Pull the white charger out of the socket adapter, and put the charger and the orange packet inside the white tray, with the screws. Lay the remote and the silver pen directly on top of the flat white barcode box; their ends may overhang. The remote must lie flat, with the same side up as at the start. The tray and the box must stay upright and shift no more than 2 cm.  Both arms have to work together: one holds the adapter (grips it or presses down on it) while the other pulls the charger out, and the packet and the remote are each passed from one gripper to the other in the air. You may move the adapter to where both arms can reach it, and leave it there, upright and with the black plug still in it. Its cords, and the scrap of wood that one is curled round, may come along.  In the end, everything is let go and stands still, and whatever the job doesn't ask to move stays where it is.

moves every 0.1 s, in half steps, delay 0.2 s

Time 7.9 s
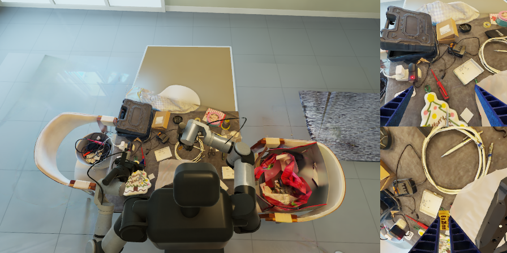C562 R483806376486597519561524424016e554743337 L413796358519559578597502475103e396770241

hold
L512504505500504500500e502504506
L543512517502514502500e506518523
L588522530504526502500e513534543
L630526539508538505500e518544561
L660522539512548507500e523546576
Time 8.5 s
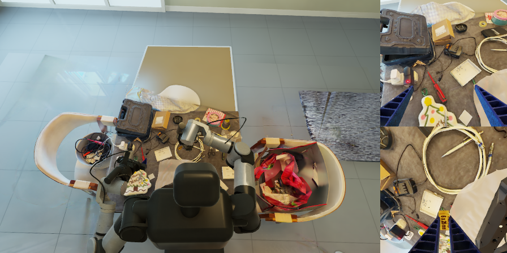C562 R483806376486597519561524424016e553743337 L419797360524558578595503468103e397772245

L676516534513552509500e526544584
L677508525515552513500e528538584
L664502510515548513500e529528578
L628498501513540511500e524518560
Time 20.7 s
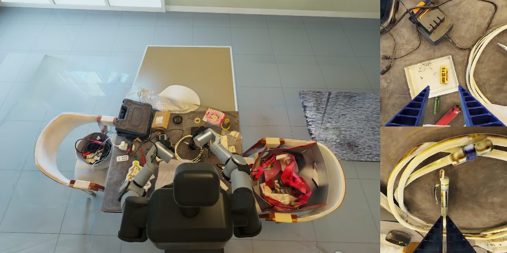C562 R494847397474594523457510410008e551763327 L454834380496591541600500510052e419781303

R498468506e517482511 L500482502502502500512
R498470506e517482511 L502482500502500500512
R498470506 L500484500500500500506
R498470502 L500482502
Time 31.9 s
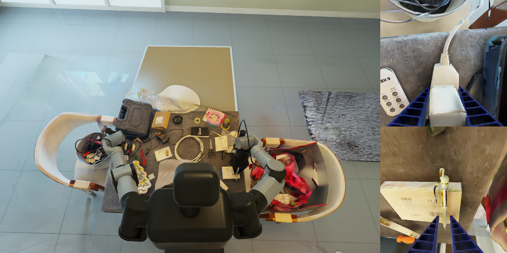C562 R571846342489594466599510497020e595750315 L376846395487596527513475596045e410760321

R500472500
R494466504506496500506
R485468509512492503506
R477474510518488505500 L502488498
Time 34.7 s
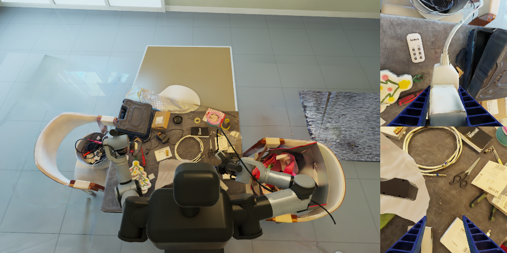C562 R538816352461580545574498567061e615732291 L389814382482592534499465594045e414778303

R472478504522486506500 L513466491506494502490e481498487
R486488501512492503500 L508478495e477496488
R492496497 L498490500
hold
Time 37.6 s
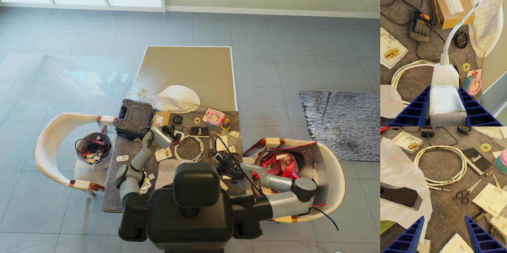C562 R533812353453571552567490574067e616732288 L471800395510586550533450580045e419766321

L564538450491514507490e510472523
L541536457491508507490e509478519
L526528468494506506490e507484513
L513516483e504490506
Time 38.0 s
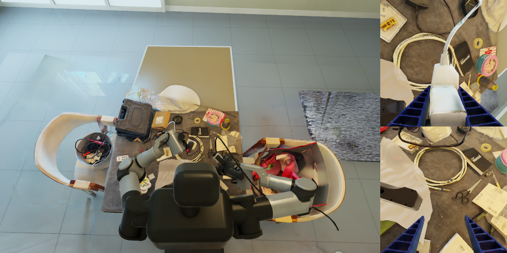C562 R533812353453571552567490574067e616732288 L488807384513590543544456579045e421760326

L502508494e500496502
hold
hold
hold
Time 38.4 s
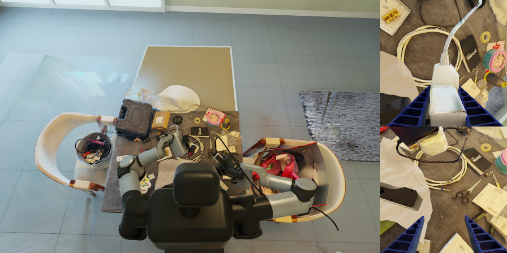C562 R533812353453571552567490574067e616733288 L490810381512591540546459579045e422758327

hold
R487498513508496503500e498514502
R451490541524484506500e489546511
R407482562537474511500e474580522
R387472568545470511500e462594527
R394474555543472509500e458586523
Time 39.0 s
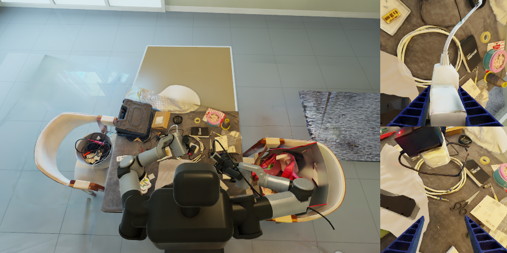C562 R526810359447563556561482577067e614738289 L490810381512591540546459579045e422758327

R428482531528482506500e469558516
R469496510510494503500e485524507
R492498503
hold
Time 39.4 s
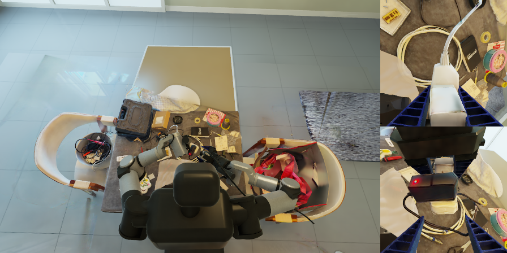C562 R508806368435545560550465580067e608753293 L490810381512591540546459579045e422758327

hold
hold
hold
R477514516
R459528535
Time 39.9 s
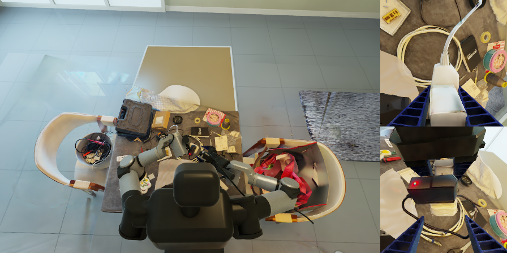C562 R508806369434545561550465580067e607754294 L490810381512591540546459579045e422758327

R466524532
R487516517
R493512508
R496508504498500498460 Le496488506
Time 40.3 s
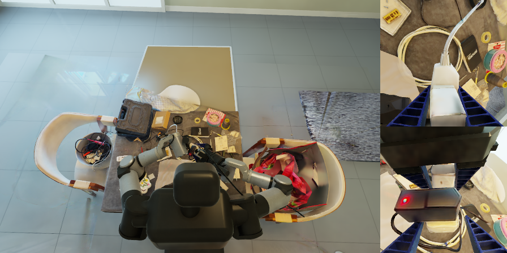C562 R502809374434544561550465579067e602758298 L490810381512591540546459579045e422758327

R498504500500500500460 Le496488506
R500500500500500500460
R502500500500500500460
R502500500500500500460
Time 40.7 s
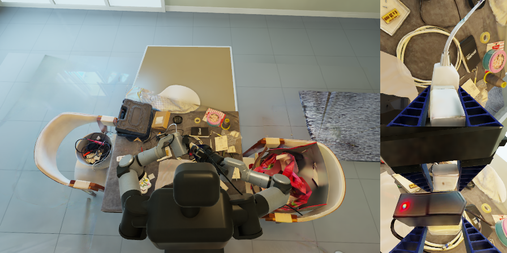C562 R501810375434545560550466580052e601759299 L490809381512591541546458579045e422757328

R502500500500500498460
L500500500498500500514
L500500500500500500514
L500500500500500500512
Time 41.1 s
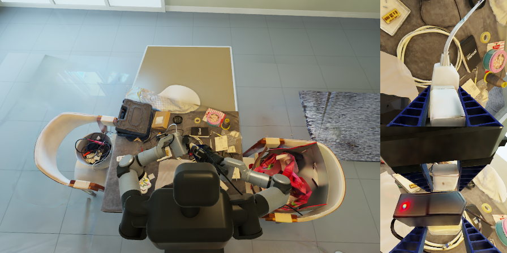C562 R501810374434545560550466580052e601759299 L490810381512591540546459579045e422757328

hold
L496502502
L496502500
hold
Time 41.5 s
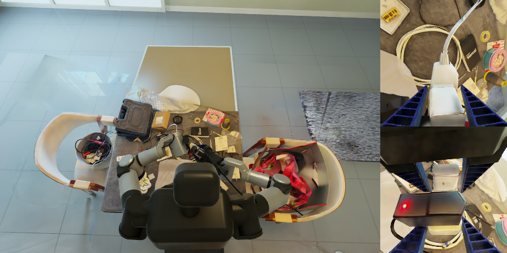C562 R501810375434546560549466580052e601759299 L491809381513591540546459579057e422757328

L500494498493504491500
L500488494487508483500
L496482500484508477493
L496482496480512473493
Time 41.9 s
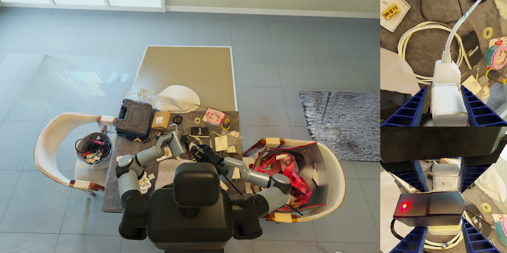C562 R501810375434545560549465580052e601759300 L491809380517592536547460579057e420757328

L494480500480510473495
L494482500482510475500
L496482498482510475500
L496482500480510473500
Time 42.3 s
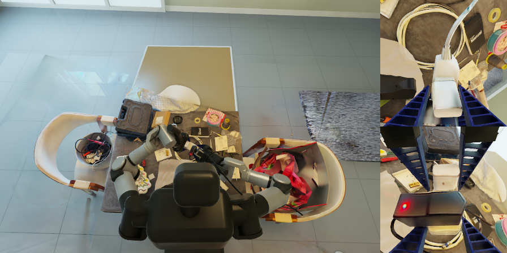C562 R501810375434545560549465580052e601759300 L491805378537591520547463580051e414756326

L496484502484508477500
L496488502485504483500
L498494498493502491460
L500498502498500498460
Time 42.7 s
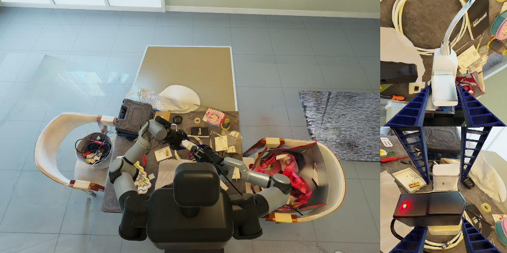C562 R501810375434545560549465580052e601759300 L490802377553584505547465581051e413756325

L500500500500500500464
L500500500500500500465
L500498502500500500465
L500500500500500500465
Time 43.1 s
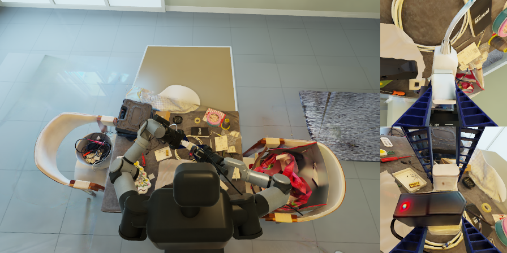C562 R501810374434545560549465580052e601759300 L490801377555583503547465581036e413756325

L498492498
L496484498
L496480496
R502504502 L496478496
L496480496
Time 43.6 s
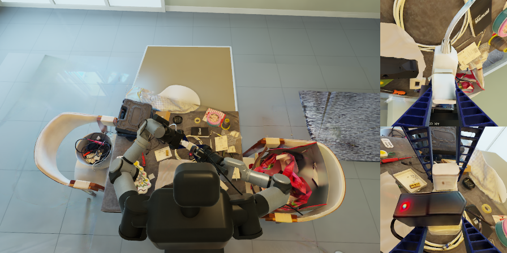C562 R501810374434545560549465580052e601759300 L490800377555583503547466581036e412756325

L498482496
R498508500498498502490 L494482496
R500518502496498504490 L490482495
R502522504494500504490 L490484497
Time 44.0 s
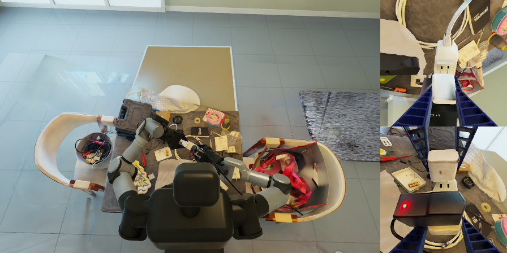C562 R501810375434545560549465580052e601759300 L489797376555583503547466581036e411755325

R500518504 L492488495
R496512502496498502490 L492490495
R498508500 L494494498
R500506502 L496494498
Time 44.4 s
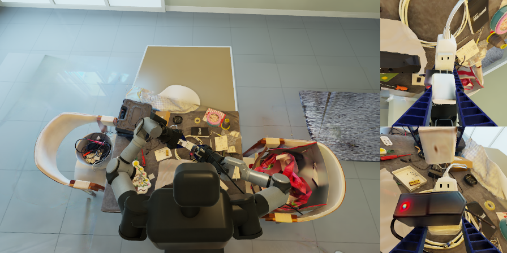C562 R501814376433546559550469581052e601759300 L487794375555583503547466581036e409754324

R502508502 L496494498
R500510502498500502490 L494492498
R498510502 L494492498
R498510500496498502490 L496494498
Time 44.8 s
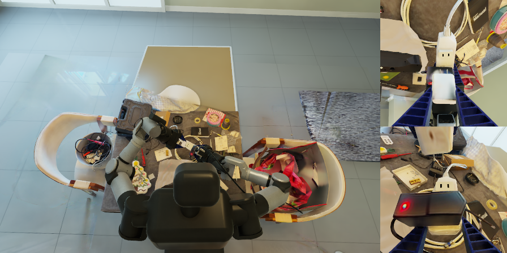C562 R502816376433547558549470582052e600758301 L486793375555583503547466581036e408753324

R496504500
hold
hold
hold
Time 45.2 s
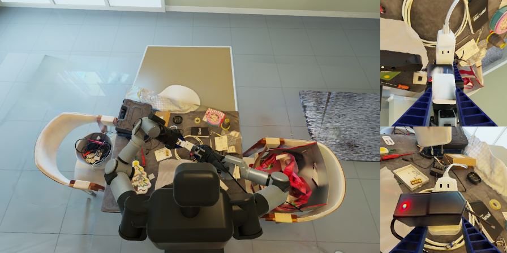C562 R501817376432547556549472582052e600758302 L485792374555583503547465581036e408753324

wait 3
L496506500502500504490e500498500
L484528501507502515490e496496500
L466554504512506529490e494490502
L449572506519508541490e492486503
L435580509525512550490e490482501
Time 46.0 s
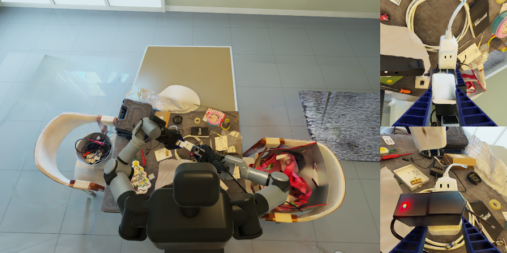C562 R501817376432547556549472583052e600758302 L483796374549587506550467580036e407752324

L421580506528516554490e488480501
L411574510532520556490e484480499
L409564510532524556490e484478499
L411550508530528552490e484478499
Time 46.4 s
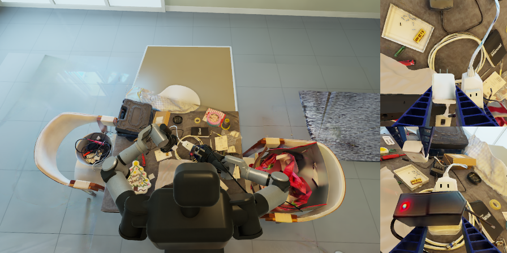C562 R501817376432547556549472583052e600758302 L467812377516596521568474569036e404749324

L419538506529528548490e482478497
L430530501525528542490e484480497
L446522496520528533490e482482495
L456514493516524525490e484484495
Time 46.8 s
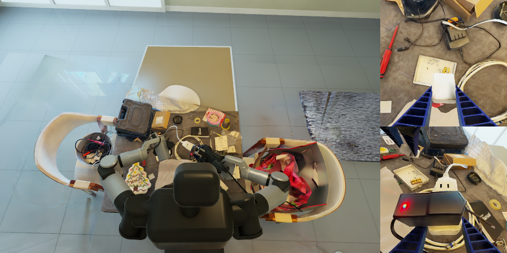C562 R501817376432547556549472583052e600758302 L449821379487590542586489550036e400745323

L470508492511520519490e488488495
L484506495505512510490e494494498
L496502500502504504490e500498500
hold
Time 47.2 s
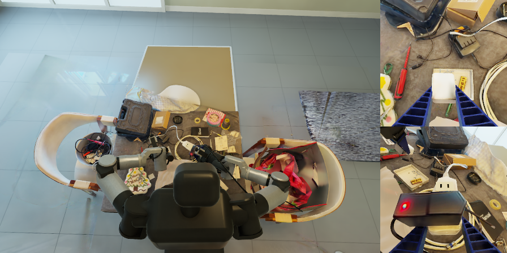C562 R501817376432547556549472583052e600758302 L441824378480582554593500536036e398742322

hold
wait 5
R504510502498500502490 L500510500
R506518504494498504490 L500518500
R510524507492498503490 L498524500
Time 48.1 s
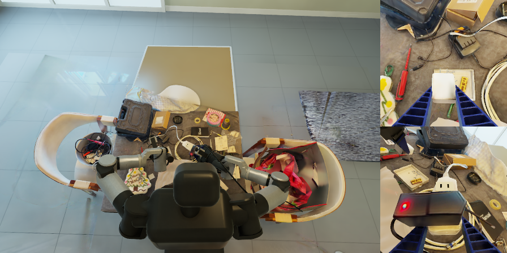C562 R501817376432547556549472583052e600758302 L441824379479581554594500535036e398742322

R509522509492498501490 L498526500
R510524507492500501490 L500526498
R508522507492500503490 L500524498
R508524505492498503490 L498524500
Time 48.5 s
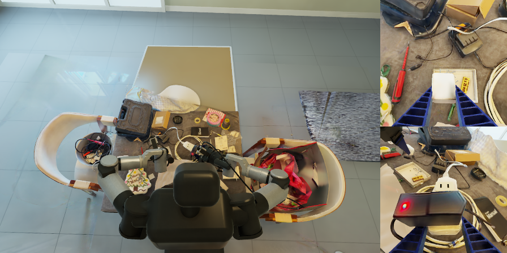C562 R503822377430548552549479585052e600756305 L441829379479581554594501535036e399744322

R508522507492498503490 L498524500
R510524507492498503490 L500524498
R510524507492498503490 L500524498
R510524507492500501490 L500526500
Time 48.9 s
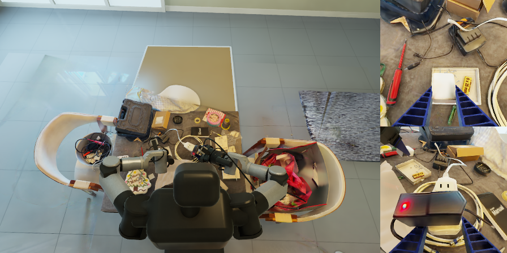C562 R504826378428549548548485587052e599753309 L441833379479581554594501535036e400747322

R508522507492500501490 L498526500
R504522504490498503490 L498524498
R506524504490498503490 L498524498
R506524506492498503490 L500524500
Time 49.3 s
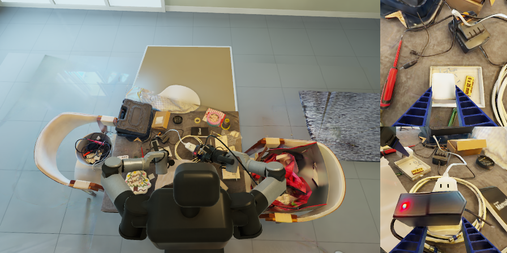C562 R506831380426551545547492588052e597751313 L441838379479581554594501535036e401749321

R502524506494498504490 L498524502
R500524506494498502490 L498524502
R498524506 L498522500
R494524506496500502490 L498512500500500500514
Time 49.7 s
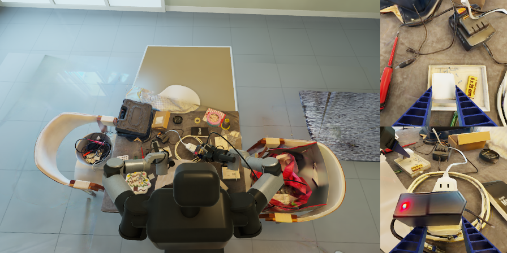C562 R507835381424551541546498589052e593749318 L441843379479581554594501535036e402752321

R492524503 L498504500500500500510
R490524505 L500502500502500500508
R488522505
R488524501
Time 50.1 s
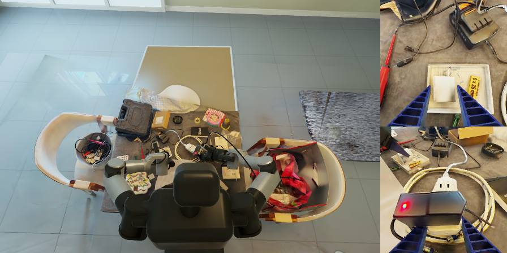C562 R506840382424551540546500589052e589751320 L440845379479581555594500535045e403753321

R490526501
R492526499 L500494498
R494526498 L500486496
R498518496498500500514 L502482494
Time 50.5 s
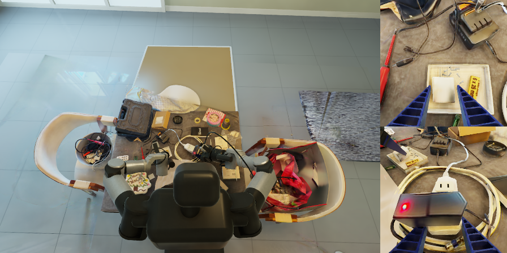C562 R504843384424551540546500589052e585754321 L440845379479581555594501535045e403753321

R500510494498500500513 L506480496
R500506494498500500510 L506480498
R498504496 L504480498
R498504498 L504480498
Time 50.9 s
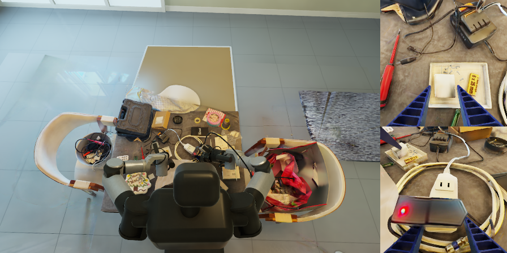C562 R504846384424551540546500589062e584756321 L441842378479581555594501535045e402752321

R498504498 L504480498
R504496494 L504480500
R511490493 L502480500
R517488493 L504478500500500498510
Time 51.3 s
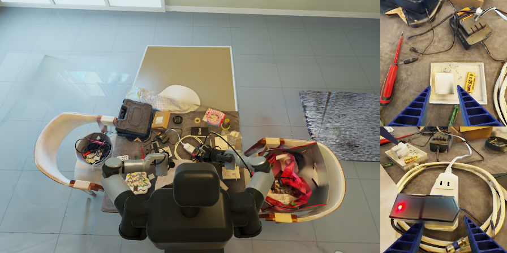C562 R503846383424551539546501589063e584756321 L441839377479581555594501535045e401750321

R517488493 L504478500500500498510
R515488493 L504478500500500500506
R515490493 L502480500
R515490493 L502480502
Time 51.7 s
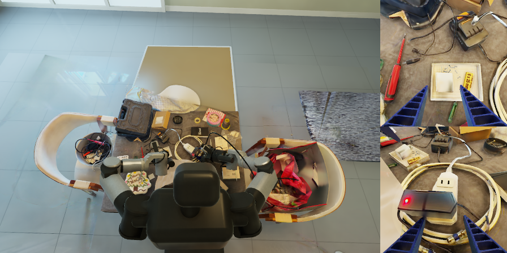C562 R506843382424551539546501589063e587754320 L441835376479581554593501535054e400748321

R517488493 L502480500
R512494497 L504486500
R506500498 L504494502
hold
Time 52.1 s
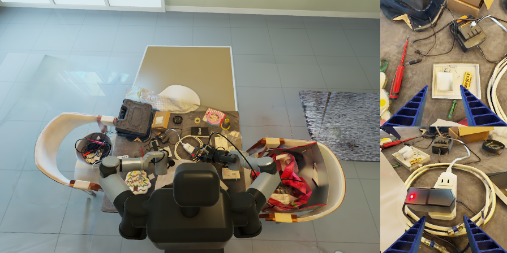C562 R508841380423551539546501589063e590751319 L441832376479581554593501536055e399746321

hold
L502496502
L502496502
hold
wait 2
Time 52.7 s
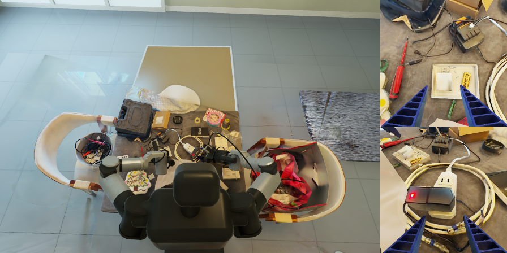C562 R509841380424551539546501589063e591751319 L441831376479581554594501535055e399746322

hold
L492502501500498500500e498500498
L474510506498488500500e500500500
L449520512496476502500e502500502
L426526519494464504500e506502504
L410528520494452502500e508502505
L399526517496444502500e508500507
